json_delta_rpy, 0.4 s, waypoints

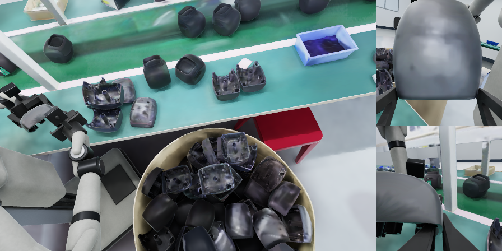R 215 81 187, -14 99 9, 98 15 -10, 7. L 143 134 144, 23 -97 13, -96 -20 20, 88. Camera 408 -480 752, 18 36 -92, 77 -63 -10

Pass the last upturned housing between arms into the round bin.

{"right": {"position": {"x": 0.3, "y": 0.0, "z": 0.3}, "rotation": {"roll": -0.1, "pitch": -0.1, "yaw": 0.0}, "grip": 0.00}, "left": {"position": {"x": 0.3, "y": -0.1, "z": 0.2}, "grip": 0.94}}
